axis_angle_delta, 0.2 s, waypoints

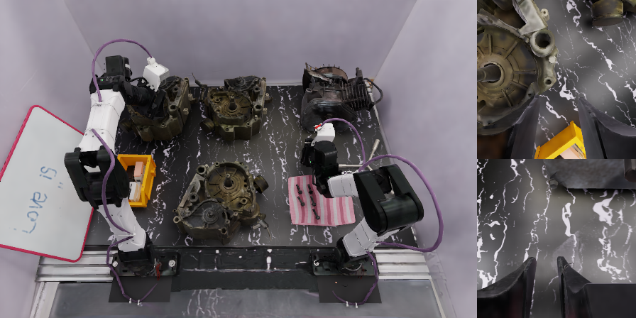R 387 -234 53, 91 3 -40, 1 -100 -5, 24. L 453 288 200, 52 -42 -74, -63 -77 0, 40. Camera -183 18 949, 51 0 -86, 0 -100 0

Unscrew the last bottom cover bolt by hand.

right position: 4.2 -0.2 0.8; rotation: 0.33 -0.81 -0.49 8.6; gripper: 2.4
left position: 0.0 0.0 0.0; rotation: 0.80 0.18 0.57 0.4; gripper: 4.0
